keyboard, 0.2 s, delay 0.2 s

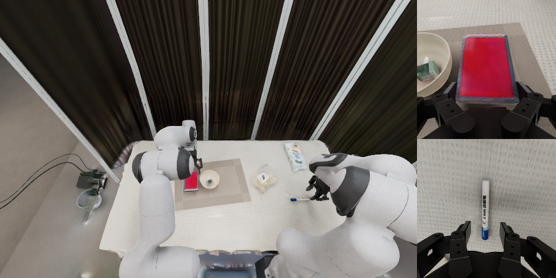R 531 977 408, -24 97 -1, 5 0 -100, 42. L -134 1020 560, 3 70 -71, -100 2 -2, 80. Camera 1067, -2 77 64, 100 3 0

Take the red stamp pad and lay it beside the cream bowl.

R> x1 L> f5 x40
